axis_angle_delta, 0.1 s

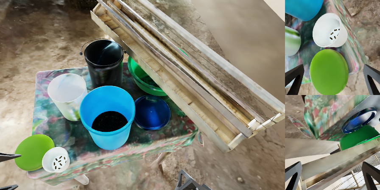R 323 -254 154, 78 2 -63, 31 86 41, 89. L 314 289 111, 44 -58 -68, -85 -4 -52, 89. Base. Camera 239 -44 711, 56 -5 -83, 6 -99 11

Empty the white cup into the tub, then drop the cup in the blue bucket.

right gripper: 8.9
left position: -0.2 0.0 -0.2; rotation: -0.83 0.50 0.26 7.5; gripper: 8.9
